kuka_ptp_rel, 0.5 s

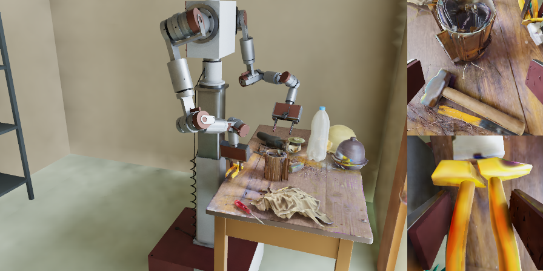R joints 110 -80 -156 -76 33 61 -29, 161 -58 51, 1 32 -95, 99 -11 -2, 43. L joints -97 -75 133 -99 -49 71 58, 367 145 220, -9 -63 -77, -99 13 1, 84. Torso joints 364. Base. Camera 598 -1787 884, -32 88 -34, 94 34 0

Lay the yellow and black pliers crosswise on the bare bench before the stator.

R: PTP_REL {A1 1.46, A2 0.00, A3 -1.73, A4 0.92, A5 3.49, A6 -1.22, A7 -7.09}
R: GRIP(0.0)
